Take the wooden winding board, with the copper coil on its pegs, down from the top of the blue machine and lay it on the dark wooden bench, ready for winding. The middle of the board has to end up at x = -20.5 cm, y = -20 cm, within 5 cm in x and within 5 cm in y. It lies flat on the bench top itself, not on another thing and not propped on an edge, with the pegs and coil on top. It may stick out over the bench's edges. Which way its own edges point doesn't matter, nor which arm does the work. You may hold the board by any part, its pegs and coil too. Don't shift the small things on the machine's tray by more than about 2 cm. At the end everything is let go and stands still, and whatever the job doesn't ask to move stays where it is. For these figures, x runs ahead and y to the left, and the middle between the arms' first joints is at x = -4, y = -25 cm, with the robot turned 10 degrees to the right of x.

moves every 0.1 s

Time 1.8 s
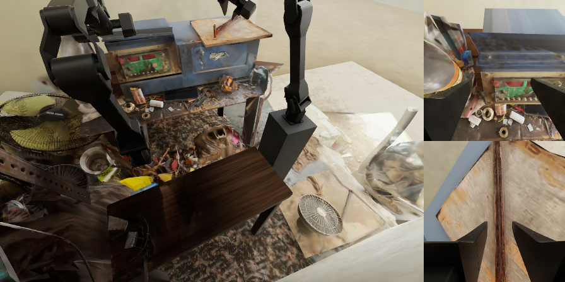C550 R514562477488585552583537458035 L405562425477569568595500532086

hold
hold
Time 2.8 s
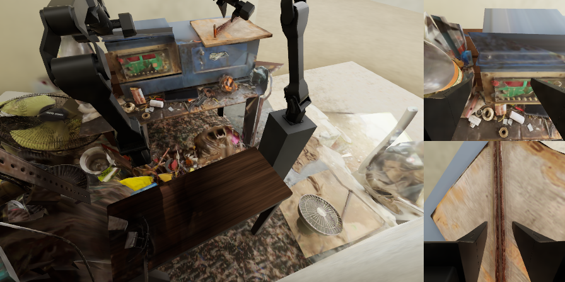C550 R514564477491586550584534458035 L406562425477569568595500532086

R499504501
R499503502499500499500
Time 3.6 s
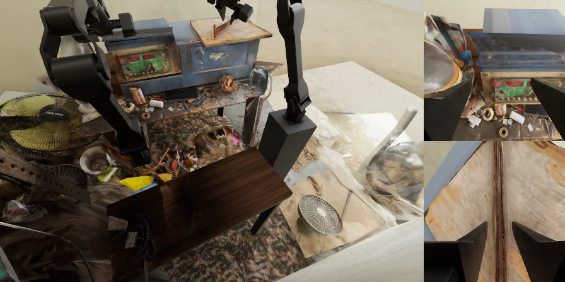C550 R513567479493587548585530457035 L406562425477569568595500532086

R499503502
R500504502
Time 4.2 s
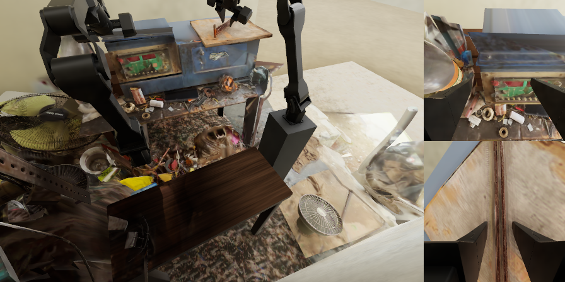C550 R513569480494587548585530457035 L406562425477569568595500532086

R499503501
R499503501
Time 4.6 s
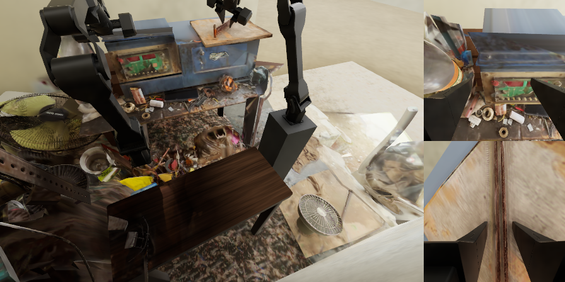C550 R513570480493587549585530457035 L406562425477569568595500532086

R500500500
R500500500
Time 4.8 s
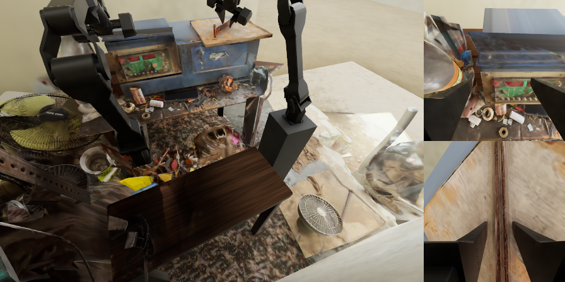C550 R513570481493587549585530457035 L406562425477569568595500532086

hold
hold
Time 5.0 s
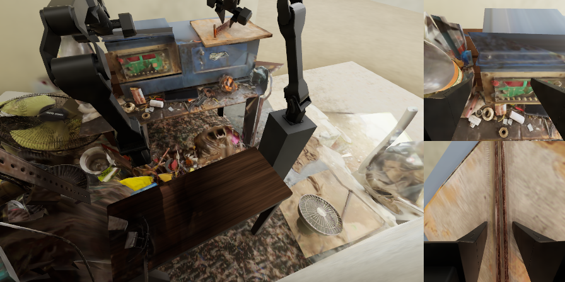C550 R513570481493587549585530457035 L406562425477569568595500532086

R500501500500500500488
R500501500500500500488
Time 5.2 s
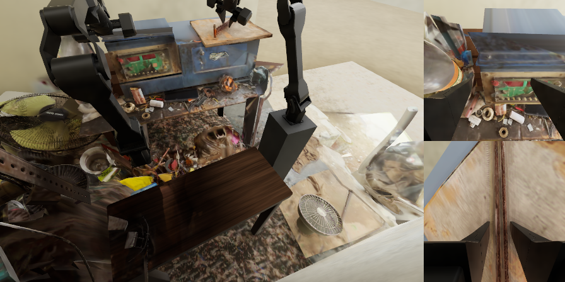C550 R513571481493587549585530457024 L406562425477569568595500532086

R499501500500500500495
R500501500
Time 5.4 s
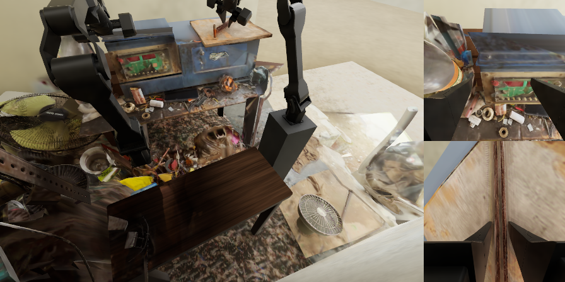C550 R513571481493587549585530457024 L406562425477569568595500532086

hold
R500501500
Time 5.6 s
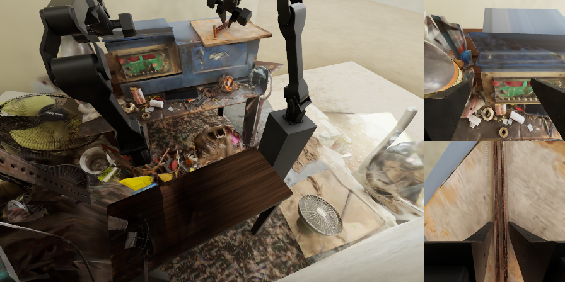C550 R513571481493587549585530457024 L406562425477569568595500532086

R500501500500500500477
R499501500500500500477
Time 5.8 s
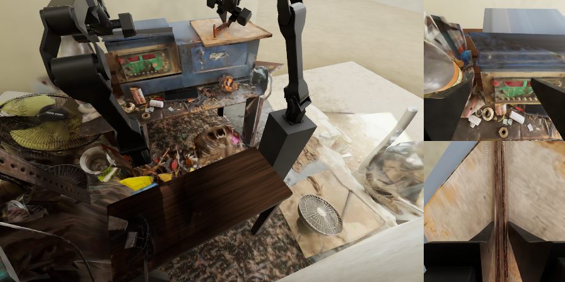C550 R513571481493587549585531458016 L406562425477569568595500532086

R500500500500500500485
R500500500500500500485
R502497499500500501485
R502495497
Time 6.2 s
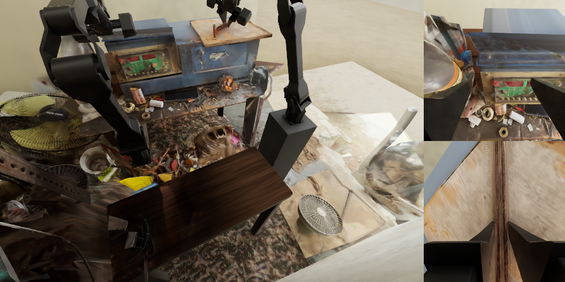C550 R513571481493587549585531458016 L406562425477569568595500532086

R505487494502500503490
R507479491503500505490
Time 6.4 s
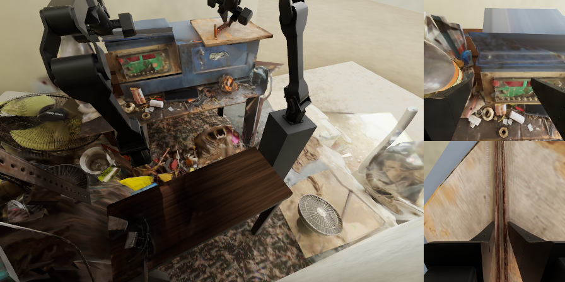C550 R513570480493587548585531458015 L406562425477569568595500532086

R505482493503500504490
R501490498
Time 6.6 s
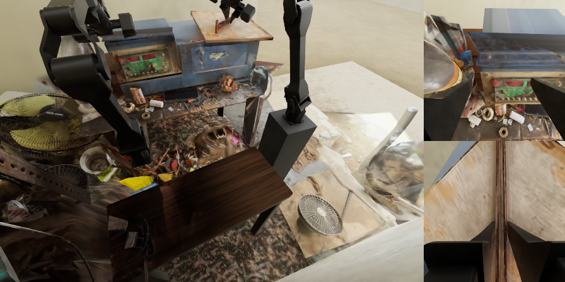C550 R515566478490586550584534458014 L406562425477569568595500532086

R499497500
R500498501
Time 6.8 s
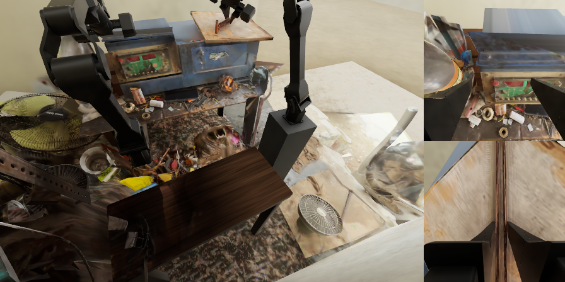C550 R515566478490586550584534458014 L406562425477569568595500532086

R500497501
R499497500
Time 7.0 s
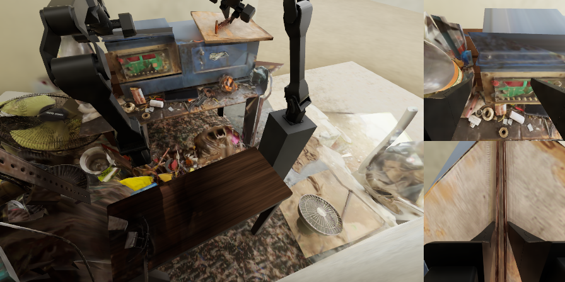C550 R515566478490586550584534458014 L406562425477569568595500532086

R500497500
R500498500
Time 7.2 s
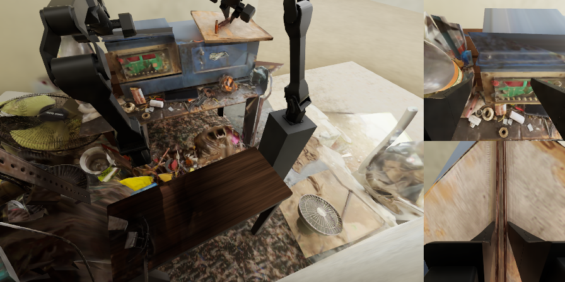C550 R515566478490586550584534458014 L406562425477569568595500532086

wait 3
R503495494
R507491488499499500490
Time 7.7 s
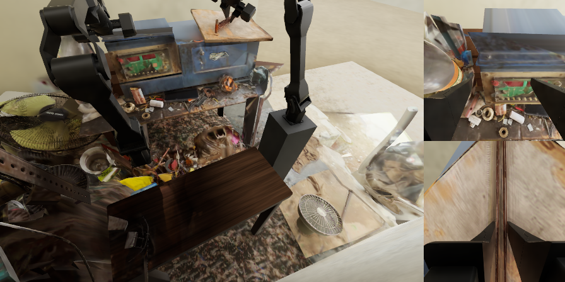C550 R515565477489586550584535459013 L406562425477569568595500532086

R512487480498498499490
R515485474498497497490
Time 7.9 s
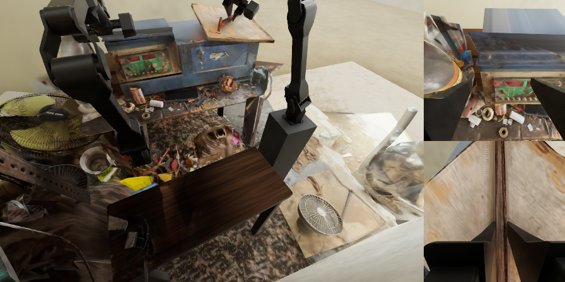C550 R518562472489587549585533459012 L406562425477569568595500532086

R516490466501491495490
R514495459503485494490
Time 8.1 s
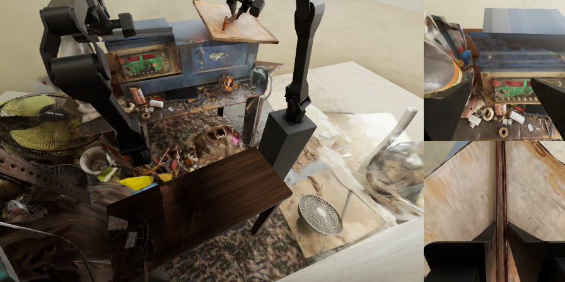C550 R521560465489587549589531466012 L406562425477569568595500532086

R506499458506479492490
R498500459507475491490
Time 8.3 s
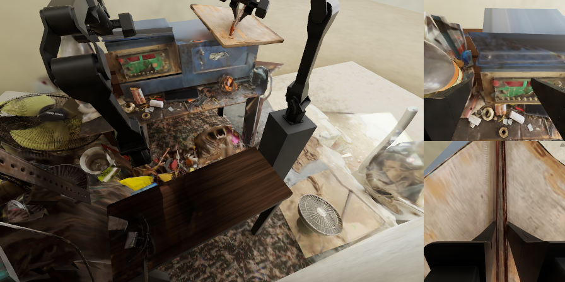C550 R522560458486586549593528476012 L406562425477569568595500532086

R492500456508473492490
R491500453508473494490
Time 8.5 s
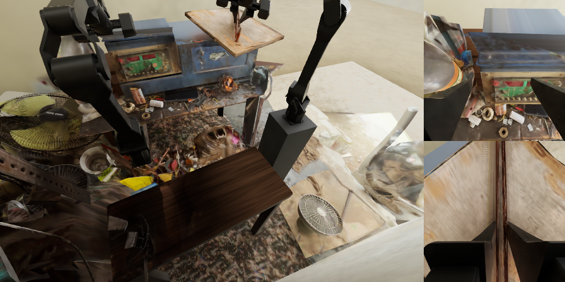C550 R520560449481584551597524496012 L406562425477569568595500532086

R487502445506473497490
R483505440504473500490
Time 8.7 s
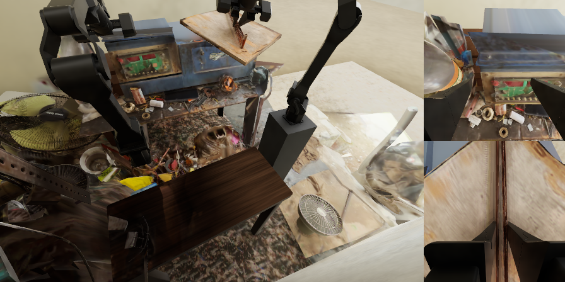C550 R518560438473582550596521516012 L406562425477569568595500532086

R480509438502474502490
R479511439501475503490
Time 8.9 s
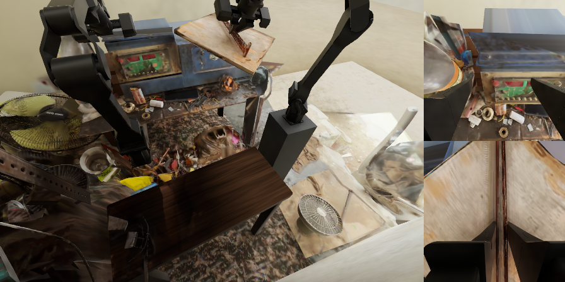C550 R513562422461581544590523538012 L406562425477569568595500532086

R482513439500477501490
R485515438499477498490
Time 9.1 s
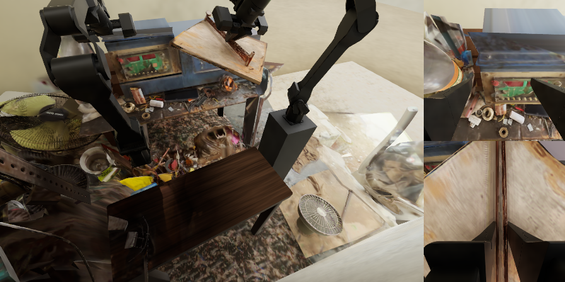C550 R509564409454581537582523552012 L406562425477569568595500532086

R488523440499479496490
R492529443500481495490
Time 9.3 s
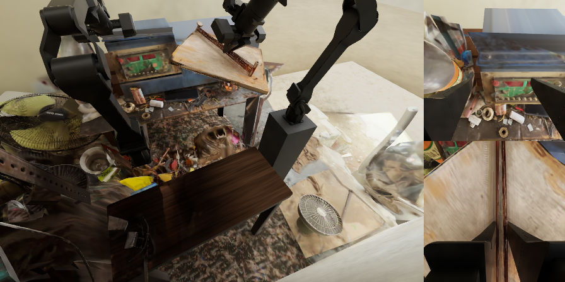C550 R507569397451582529574522563012 L406562425477569568595500532086

R494535446500483495490
R495539448500484495490
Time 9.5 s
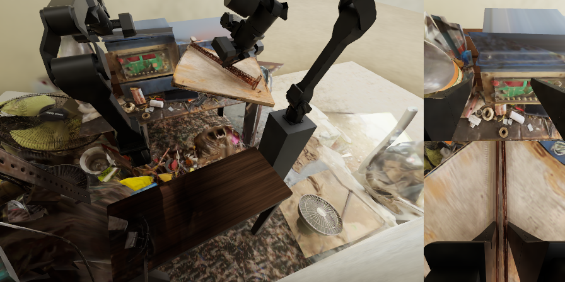C550 R506576386451584523567520572012 L406562425477569568595500532086

R497542450500485495490
R499543451500485495490
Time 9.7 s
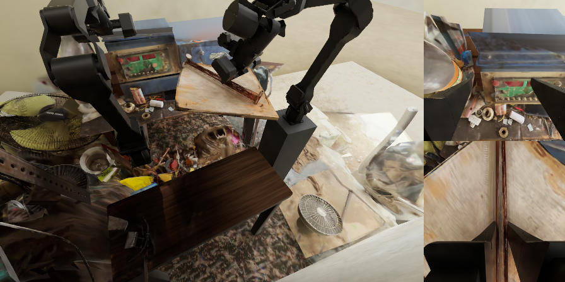C550 R506584376451586518559517579012 L406562425477569568595500532086

R502543451500485495490
R503543451501485495490
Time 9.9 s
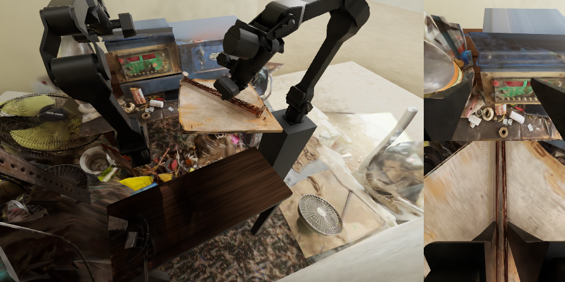C550 R507593366453587513551516584012 L406562425477569568595500532086

R505542450502484495490
R507541449502483496490
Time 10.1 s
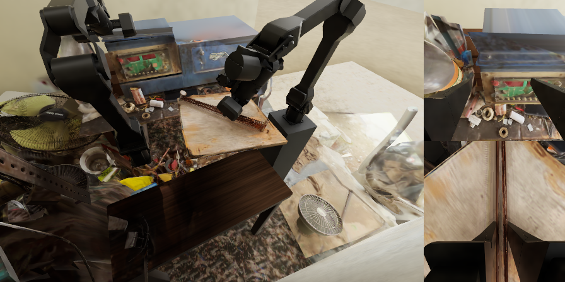C550 R508601356454589508542513590012 L406562425477569568595500532086

R509541449502484496490
R510542450502485495490
